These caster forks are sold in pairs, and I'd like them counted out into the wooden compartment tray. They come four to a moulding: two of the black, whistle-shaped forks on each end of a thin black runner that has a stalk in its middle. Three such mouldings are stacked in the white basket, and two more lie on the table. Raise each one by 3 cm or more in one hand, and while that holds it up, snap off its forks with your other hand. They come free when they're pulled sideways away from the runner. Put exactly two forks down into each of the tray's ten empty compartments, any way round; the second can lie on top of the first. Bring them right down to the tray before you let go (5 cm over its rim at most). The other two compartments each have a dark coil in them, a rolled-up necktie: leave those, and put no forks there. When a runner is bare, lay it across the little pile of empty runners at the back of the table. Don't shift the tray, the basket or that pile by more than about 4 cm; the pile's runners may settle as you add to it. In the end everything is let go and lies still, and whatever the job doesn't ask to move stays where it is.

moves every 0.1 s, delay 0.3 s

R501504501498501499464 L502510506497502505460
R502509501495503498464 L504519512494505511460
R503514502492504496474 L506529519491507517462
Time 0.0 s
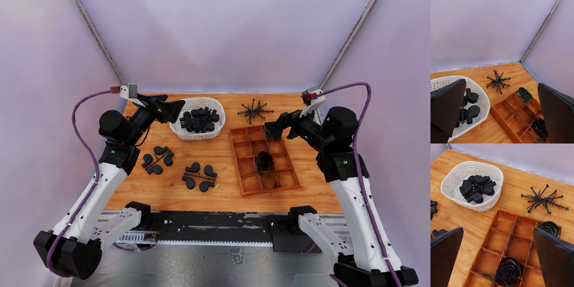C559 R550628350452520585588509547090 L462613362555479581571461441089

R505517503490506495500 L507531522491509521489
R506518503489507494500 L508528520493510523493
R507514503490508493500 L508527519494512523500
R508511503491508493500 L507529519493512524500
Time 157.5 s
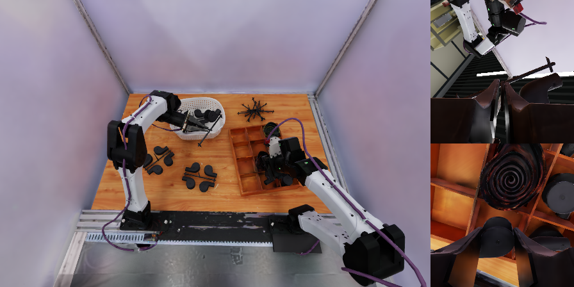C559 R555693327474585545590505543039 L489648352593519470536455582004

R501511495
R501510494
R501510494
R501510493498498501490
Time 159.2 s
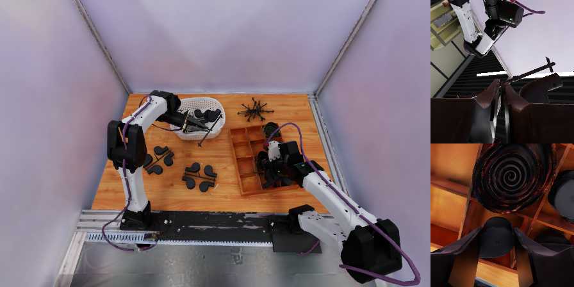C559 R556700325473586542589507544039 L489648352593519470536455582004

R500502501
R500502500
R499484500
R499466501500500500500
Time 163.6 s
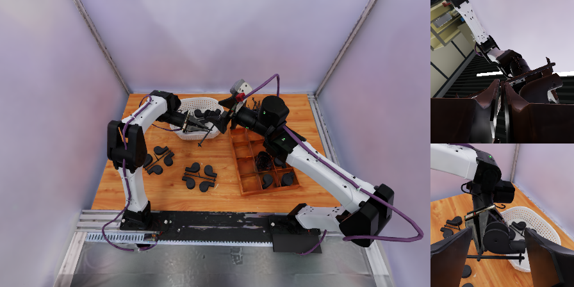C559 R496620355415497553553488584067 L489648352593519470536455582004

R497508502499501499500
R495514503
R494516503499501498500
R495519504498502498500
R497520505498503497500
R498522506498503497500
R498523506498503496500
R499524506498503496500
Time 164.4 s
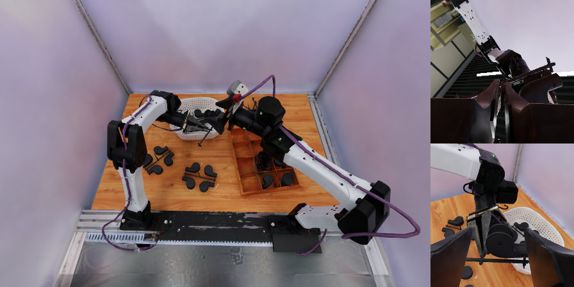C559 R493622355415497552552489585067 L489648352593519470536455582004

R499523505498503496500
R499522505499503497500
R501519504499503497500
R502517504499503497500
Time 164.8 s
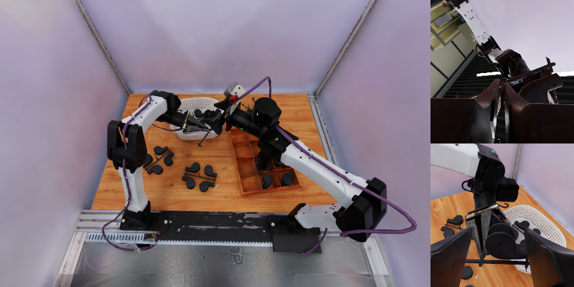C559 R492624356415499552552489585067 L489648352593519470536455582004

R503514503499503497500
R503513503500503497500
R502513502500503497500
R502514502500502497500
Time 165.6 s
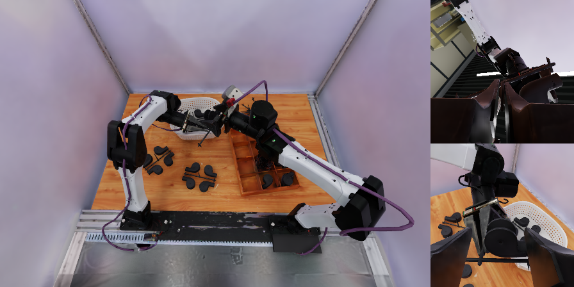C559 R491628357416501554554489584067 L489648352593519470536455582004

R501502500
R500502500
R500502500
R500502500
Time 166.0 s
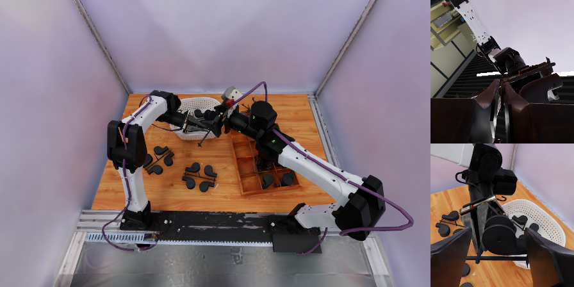C559 R492629357417502555555488583067 L489648352593519470536455582004

R500502500
R500502500
R500502500
hold
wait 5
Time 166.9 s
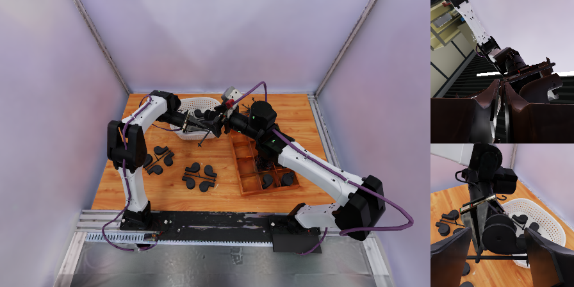C559 R492630357417502555555488583067 L489648352593519470536455582004

hold
R500499499501500501460
R500499499501500501460
R500499500500500501460
R500499499500499501460
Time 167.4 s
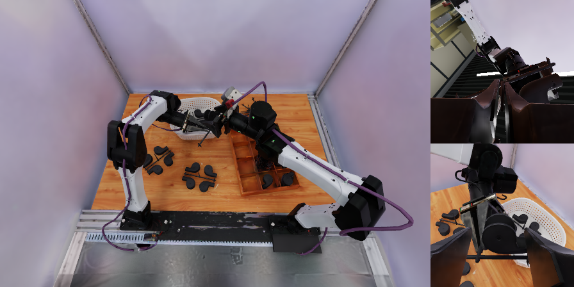C559 R492630357417503555554488583062 L489648352593519470536455582004

R500499499500499501460
R499499498500499501460
hold
hold
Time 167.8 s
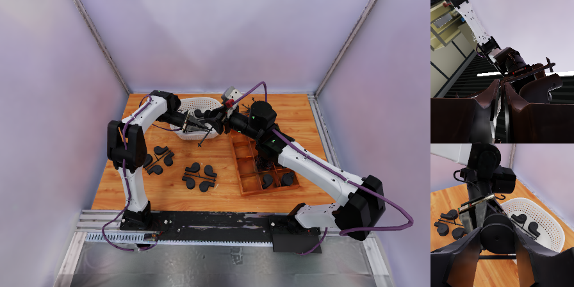C559 R492630357417503556555488583041 L489648352593519470536454581004

R498480508504500504490
R496461516509500508490
R494449520511499510490
R492438522514499512490
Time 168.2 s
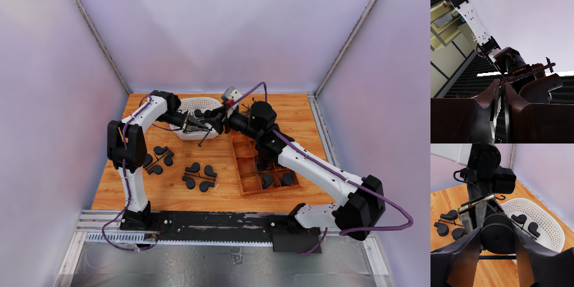C559 R492630357417502556555488582041 L489648352593519470536454581004

R495439518515500512490 L503504496
R498441515515501511490 L505508493502503504497
R501444512515502511490 L506512490503504506497
R501445511515502511490 L506514490504505508497
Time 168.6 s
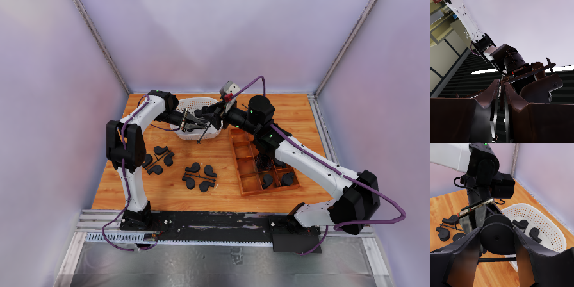C559 R489627361415500553553489584041 L487645355595514473530455584004

R513442501515502510490 L506516488505505509497
R524437492515502510490 L506517488505505509497
R527437490514503510490 L506517488505505509497
R537441482513502507490 L505518488506505509497
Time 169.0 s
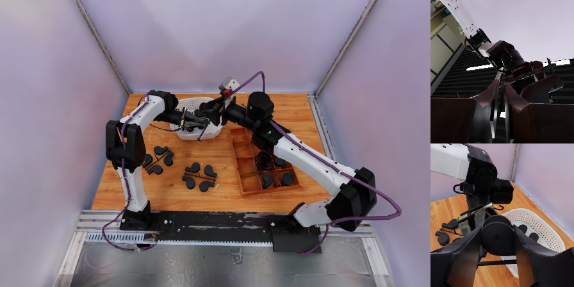C559 R489624362415498553553489584040 L487643356596510475527456586004

R545445475512502504490 L502518490506504510497
R548448474512501503490 L498519493506503510497
R549459475510501499490 L494519497506501510497
R548468477509501496490 L489519503505499509497
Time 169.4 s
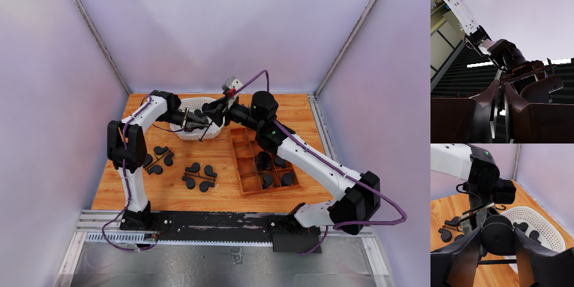C559 R492624360414500551551490585040 L490643353595509471530457585004

R547474479509502494490 L486519508505497508497
R549483480509502491490 L483517512504496507497
R550490480508502488490 L480515516503494505497
R550495480506502487490 L477514520503493505497
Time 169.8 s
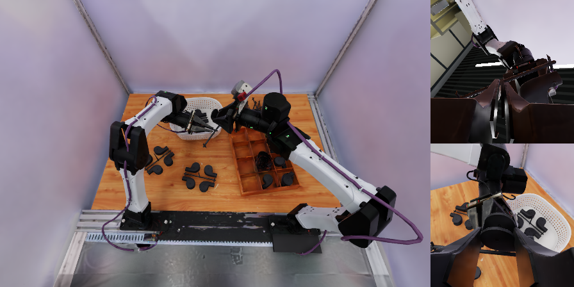C559 R499626353412508546546493589040 L494643348593513465537456582004

R551505480503503484490 L476512522502492504496
R536523477497498482490 L485510513501495503496
R524537480492496481490 L497508501
R524542481491496481490 L503507496
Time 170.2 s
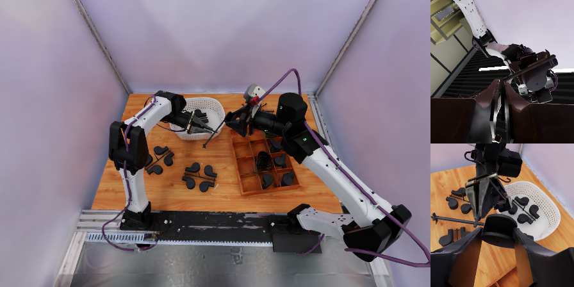C559 R511625349414514548547486587039 L491645351593517468536454581004

R525539480491495481490 L503506496
R524534479493495482490 L503504497
R526535477492494482490 L502502499
R526535476492494482490
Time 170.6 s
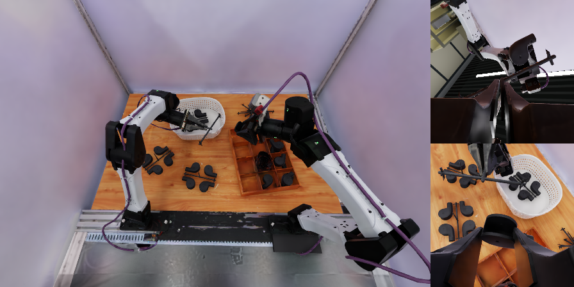C559 R519635344416531545543485589039 L488647353594519472534454582004

R525533478493494483490
R525535477492494483490
R526538477492494482490
R527539478491495482490
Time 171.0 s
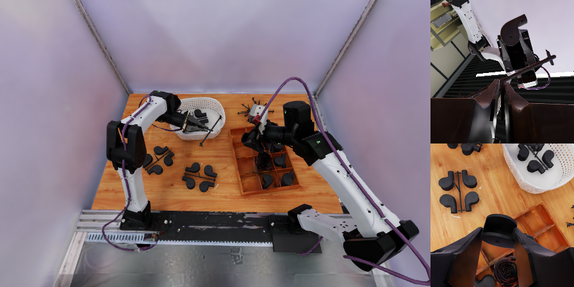C559 R525645339421548539537487592039 L489648352594519470535455582004

R528542478491495481490
R529542479490495481490
R528542480490495481490
R529543480490496481490
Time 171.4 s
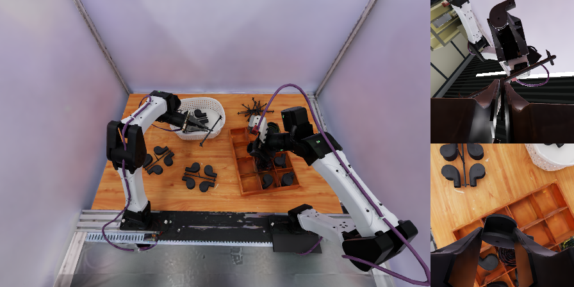C559 R531655334427561531531488594039 L489648352594519470535455582004

R529544479490495481490
R529543479490496481490
R529543480490496481490
R529543480490496481490
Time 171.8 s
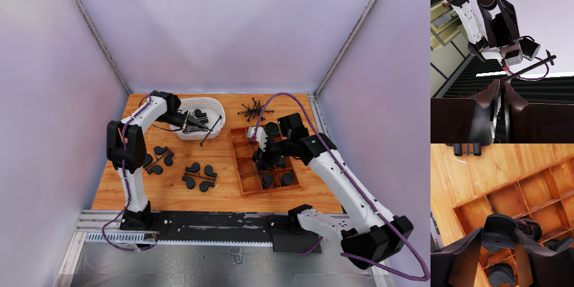C559 R537666330437574523526492596039 L489648352594519470535455582004

R528542481491495482490
R523531484492496486490
R517526488494496489490
R513522491496497492490
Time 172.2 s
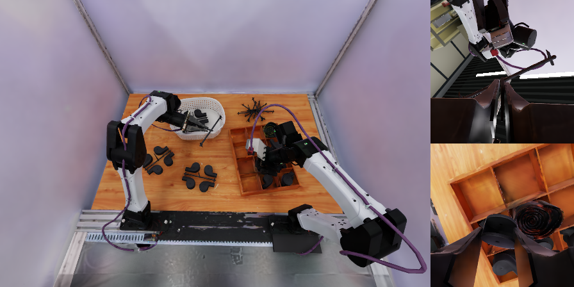C559 R544679325449584515523497597039 L489648352594519470535455582004

R511523491497497493490
R509520494498497494490
R507515497499497495490
R506511499499497496490
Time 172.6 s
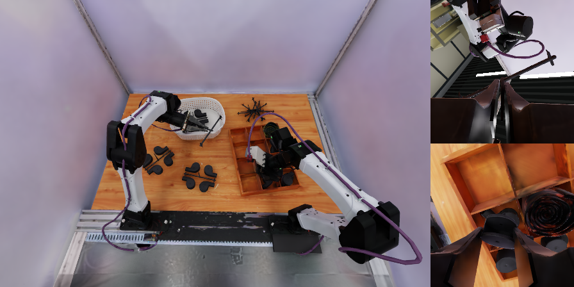C559 R548688321456590509521500598039 L489648352594519470535455582004

R505510498499498497490
R505510497499498497490
R505510497498497497490
R505509497498497497490
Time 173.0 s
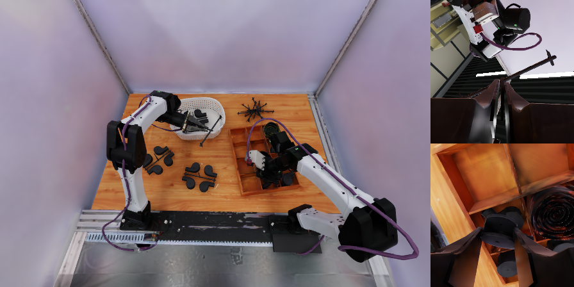C559 R549693321459591507520501598039 L489648352594519470535455582004

R504506497498497497490
R504504497499498497490
R504502497499498498490
R504501497499498498490
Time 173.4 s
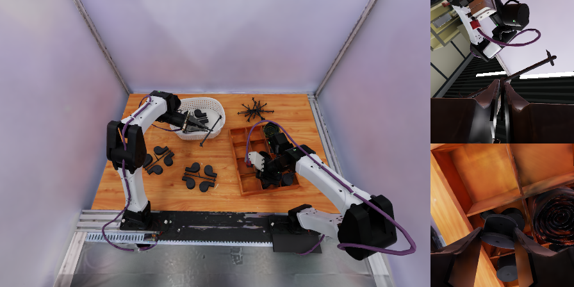C559 R550696320460591507520501598039 L489648352594519470535455582004

R504501496499498498490
R504501496498498498490
R503501496498498498490
R503500495
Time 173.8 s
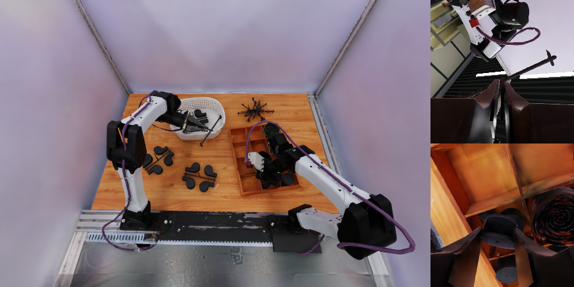C559 R550696321461592507519501598039 L489648352594519470535455582004

R503500495
R502500496
R501499498
hold
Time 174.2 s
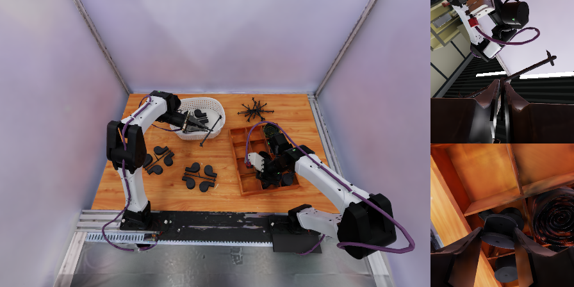C559 R550697320461592506518501598039 L489648352594519470535455582004

hold
R499499502
R499498502
R499498502
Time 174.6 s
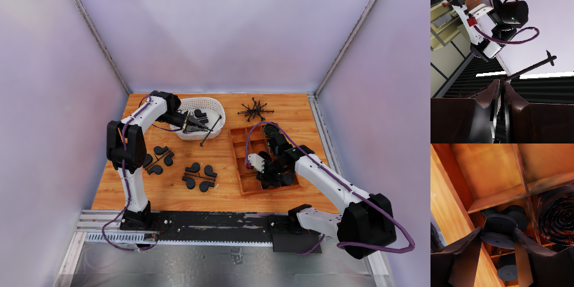C559 R551697319462593504517503598039 L489648352594519470535455582004

R499498502
R499498502
R499498502
R499498502
R499498502
R499498502
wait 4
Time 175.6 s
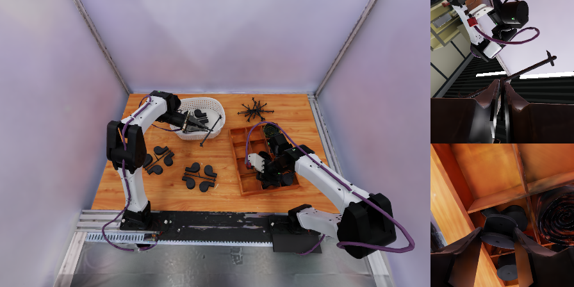C559 R551697319462593504517502598039 L489648352594519470535455582004

R501501501
R503501501
R503503501
R502506501
R502505501501500500514
R501505500501500500511
R501505500500500500511
R502506499
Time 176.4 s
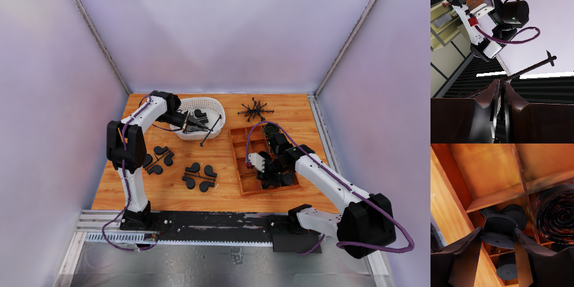C559 R551696320462592505518502598039 L489648352594519470535455582004

R502506499
R502506499
R502495499 L503507502505502502497
R502483498 L507514504510505503497
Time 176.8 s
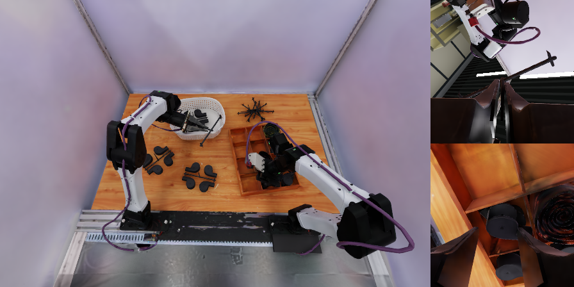C559 R551696320462592505518502598050 L489648352594519470535455582004

R497469501500497500500 L510524506516508505497
R491457506501495500500 L513533505521510508497
R492465504501495500500 L508529501516508509497
R487470504500491499500 L507530501518508510497
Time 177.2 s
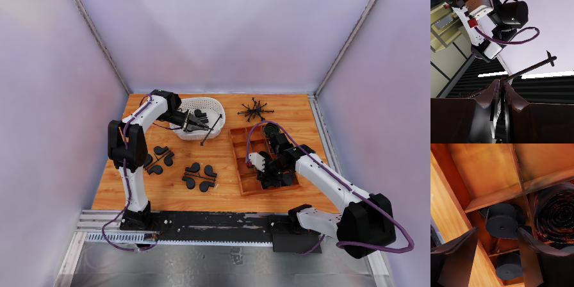C559 R551695320462592505519502598050 L490648354593520470536451580004

R482476504498488498500 L506530504520508510497
R483479505498488498500 L506528504518508509497
R479477511501487498500 L507532504519509510497
R477478512501486498500 L508535504520509511497
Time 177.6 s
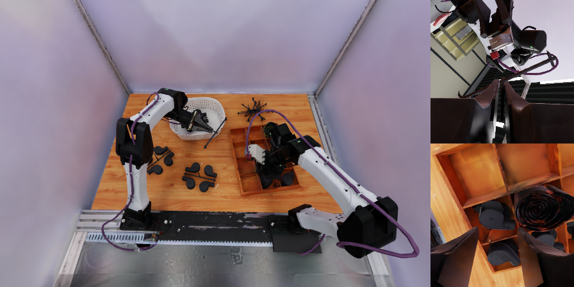C559 R548684325461592508515498599050 L493654356590528467543442569004

R479481509501487498500 L505530504518507510497
R476481513502486499500 L506531505520508510497
R476481513502485498500 L507533507522509510497
R480483511501487498500 L505530508519507509497
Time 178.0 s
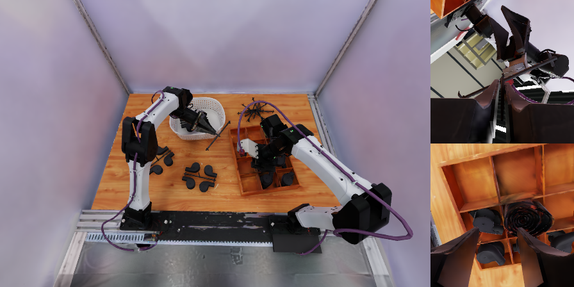C559 R541678330460592505503496600050 L497660357586537465551435556004

R476483514502485498500 L506532508520508510497
R476483513502484498500 L505534508521508510497
R480485510501487498500 L504528509518507509497
R476484513502485499500 L504527508518506509497
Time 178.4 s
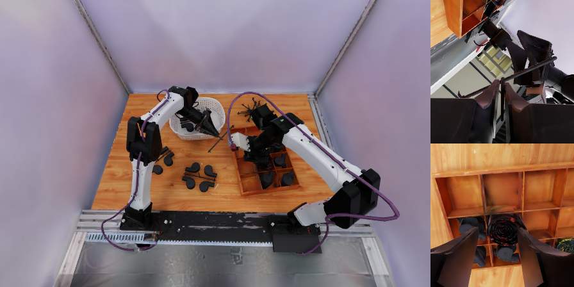C559 R533673336460592504491492599050 L499666358582546466558430542004

R476484512502484498500 L503526509517506509497
R479486510501486498500 L500522508514504508497
R476487512502485498500 L499517507511503506497
R476488512501484498500 L497513506508502505497
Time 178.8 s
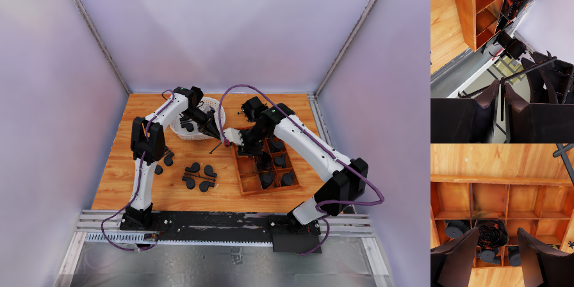C559 R526668342460592502479489597050 L502672360577555467563428529004

R481489509501486498500 L497511505506501505497
R477490512502484498500 L497510504505501504497
R477491511501483497500 L497509504505501504497
R477499519502483498500 L497508503504501504497
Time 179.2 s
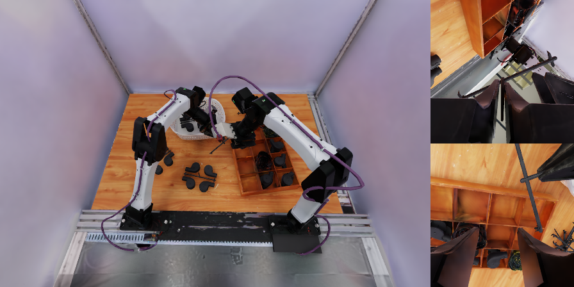C559 R518664349460592501467485593050 L503675361575558469565428523004

R481511520501484498500 L498506502503500503497
R492517509499488497500 L499503501
R498517505498491498500
R501514502499494500500
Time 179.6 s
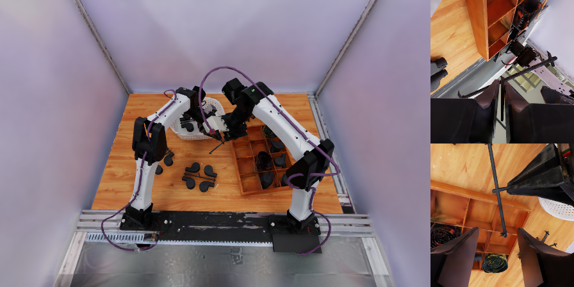C559 R511662357460592500455480587050 L502676361573561470568429520004

R503514503500496500500 L500499498
R504517503 L500499498
R502510502 L500499498
R501506502 L500499498
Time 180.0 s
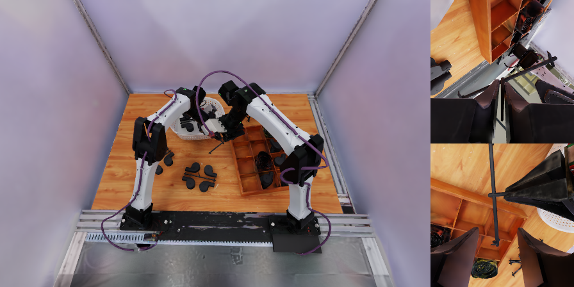C559 R510668359463593496447483583050 L502677362572563472569430518004

R502505500 L500499498
R503506499 L500498498
R504504498 L500498498
R503500499501499503500 L500498498
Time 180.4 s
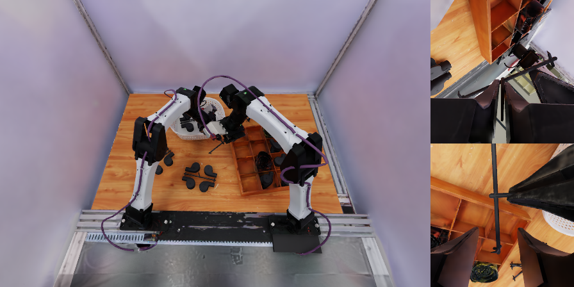C559 R511672360464593494446484583050 L502677362572563472569430518004

R503497498502499503500 L500498499
R501493498502499503500 L500497499
R500490497502499504500 L501496500
R499487497502499504500 L501496500
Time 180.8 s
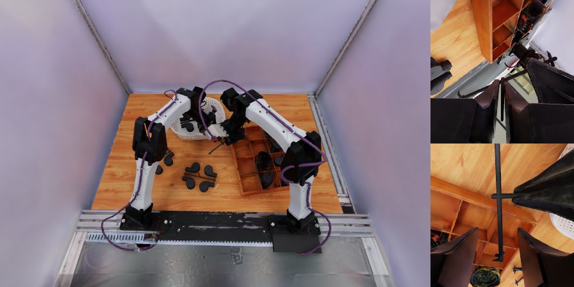C559 R512677360465593493446486583050 L502678362572563471569430519004

R499487497502499504500 L500496500
R500487496502499503500 L500496500
R500487496502499503500 L500496500
R500488496501500503500 L500496500
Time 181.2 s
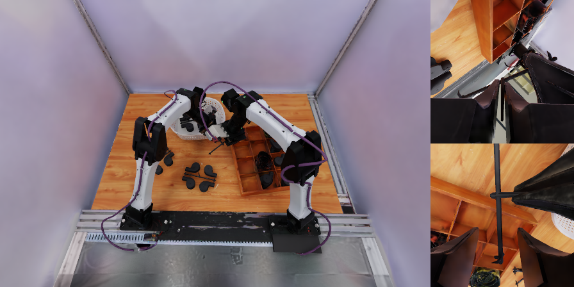C559 R512678361465593493446486583050 L502678361572563471569430519004

R499492497 L500496500
R499498497 L500496500
R500503498 L500496500
R500504498 L500496500
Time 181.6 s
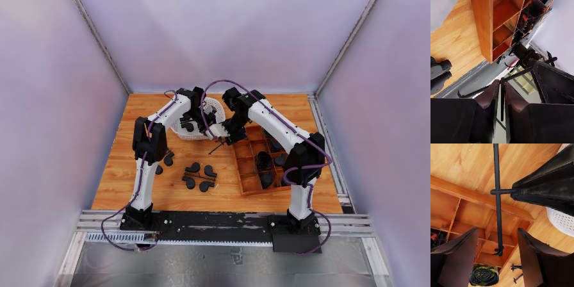C559 R512675360463593495446482582050 L502678361572563471569430519004

R501504499 L500497500
R501503499 L500498500
R501503499
R501503499
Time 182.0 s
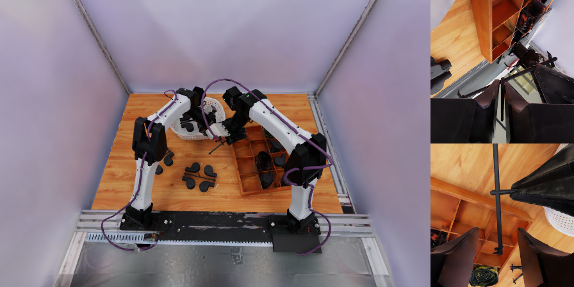C559 R512674360461592495446481582050 L502678361572563471569430519004

R501503499
R501503499
R501503499
R501503500
R500503500
R500503500
R500502500
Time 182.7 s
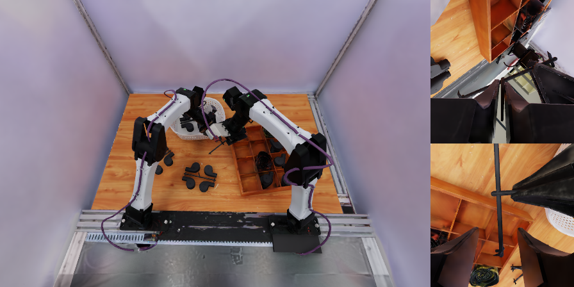C559 R512674360462592495446482582050 L502677361572563471568430519004

R500502500
R500502500
R500502500
R499502502500500500474
R498501503500500500474
R498500503500500500460
R498499503500500500475
R498496503501500501483
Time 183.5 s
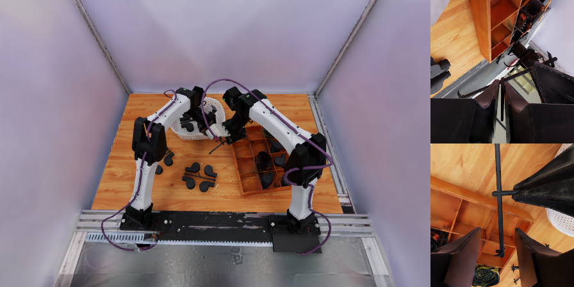C559 R512675360462592495446483582034 L502677361572563471568430519004

R499496501501500500495
R499496501501500500495
R499497501500500500495
R499497501
